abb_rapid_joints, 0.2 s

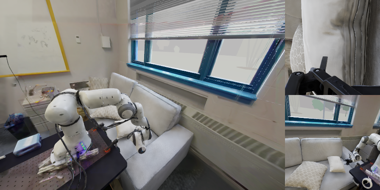R joints -24 86 3 -88 91 118 96, 517 21 69, 44 80 -41, -20 -36 -91, 87. Camera -13 -613 1000, 63 64 -44, 73 -69 4
MoveAbsJ [-23.8,86.5,2.8,-87.8,91.2,117.7,96.0], vmax, fine, tool0;
g_MoveTo 87.2;

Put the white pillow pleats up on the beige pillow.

MoveAbsJ [-23.5,89.4,3.9,-84.4,91.1,117.2,96.3], vmax, fine, tool0;
